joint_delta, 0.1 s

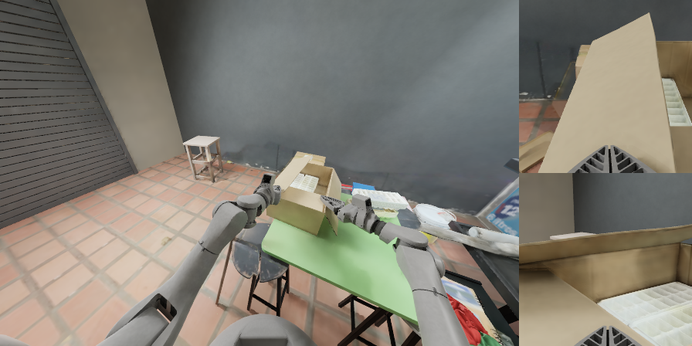R joints -54 -11 27 -98 4 -14 56, 627 -300 178, 86 48 -16, 49 -87 0, 0. L joints 37 9 30 -118 -25 54 19, 656 -72 221, 85 -39 -36, -42 -91 0, 0. Base. Camera 43 23 665, 86 0 -50, 0 -100 0

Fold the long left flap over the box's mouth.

R498500501499499495498500 L502504505508500490495500 B500500500
